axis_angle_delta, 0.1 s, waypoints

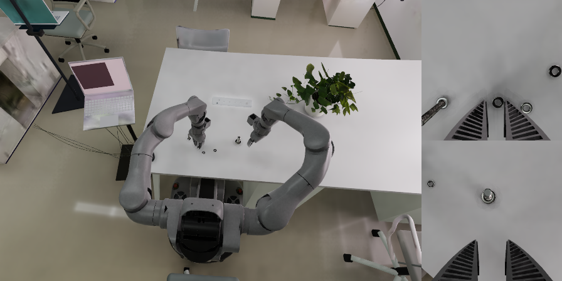R 533 -244 129, 11 8 -99, 65 -76 0, 43. L 544 83 23, -1 1 -100, -60 -80 0, 26. Camera -170 -23 1293, 51 2 -86, 8 -100 3

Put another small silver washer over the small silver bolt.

right position: 0.1 0.0 0.0; rotation: 0.22 0.57 0.79 0.6
left position: 0.0 -0.6 0.3; rotation: -0.98 0.16 0.11 0.5
